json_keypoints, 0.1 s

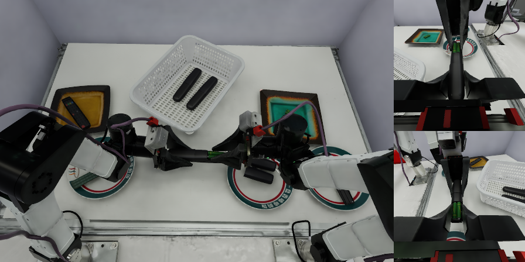R 245 -56 121, 8 99 -11, 99 -9 -9, 25. L 251 19 89, -10 -99 -6, -100 9 2, 35. Camera 1 5 707, 47 -1 -88, -2 -100 1
{"right": {"points": [235.0, -174.7, 133.5, 223.0, -53.7, 122.8, 267.1, -57.8, 118.9]}, "left": {"points": [262.0, 138.6, 96.0, 223.1, 22.0, 89.1, 278.1, 16.7, 88.2]}}

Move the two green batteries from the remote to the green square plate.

{"right": {"points": [235.2, -174.6, 133.7, 230.6, -54.3, 122.4, 260.1, -57.1, 119.8]}, "left": {"points": [261.6, 138.6, 96.1, 240.2, 20.3, 88.9, 260.1, 18.4, 88.6]}}
